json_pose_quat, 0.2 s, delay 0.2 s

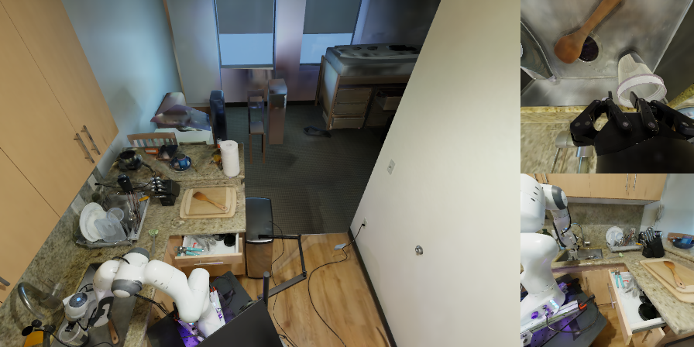R 421 586 1, 30 40 -87, -79 62 1, 45. Camera -611 77 1547, 58 -47 -67, -63 -78 0
{"arm": {"position": [0.421, 0.586, 0.001], "rotation": [0.229, -0.422, 0.869, 0.116], "gripper": 0.045}}

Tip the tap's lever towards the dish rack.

{"arm": {"position": [0.415, 0.574, 0.027], "rotation": [0.231, -0.425, 0.868, 0.114], "gripper": 0.046}}
